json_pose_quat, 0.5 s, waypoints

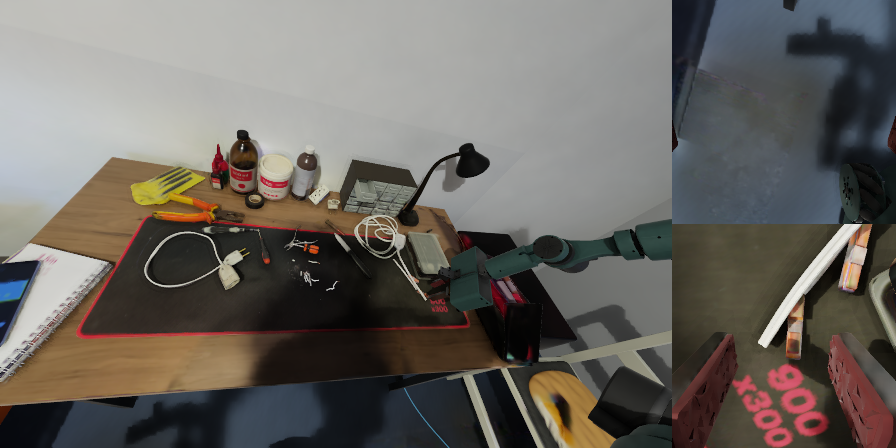R 489 -529 51, 19 19 -96, 70 -71 0, 37. L 394 407 -328, 29 0 -96, 2 -100 0, 86. Base. Head -28 52. Camera 389 -21 558, 54 -44 -72, -37 -89 27
{"right": {"position": [0.489, -0.529, 0.051], "rotation": [0.051, -0.917, -0.377, -0.122], "gripper": 0.037}, "left": {"position": [0.394, 0.407, -0.328], "rotation": [0.000, 0.989, 0.009, 0.147], "gripper": 0.086}, "base": [0.000, 0.000, 0.000], "head": [-0.487, 0.907]}

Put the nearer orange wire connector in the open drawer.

{"right": {"position": [0.484, -0.540, 0.043], "rotation": [0.026, -0.929, -0.365, -0.057], "gripper": 0.017}, "left": {"position": [0.393, 0.408, -0.328], "rotation": [0.000, 0.989, 0.009, 0.148]}, "base": [0.000, 0.000, 0.003], "head": [-0.487, 0.906]}
